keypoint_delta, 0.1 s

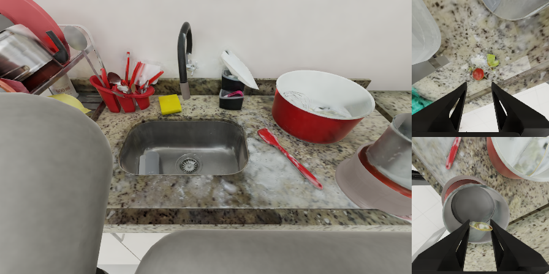R 517 264 312, -11 99 7, 54 0 84, 38. L -364 414 256, 5 100 9, 87 0 -50, 47. Base. Camera 476, 0 71 71, 100 0 0

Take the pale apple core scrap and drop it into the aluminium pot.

R500500500503500504498500496 L500500500504500498496500502 B500500500
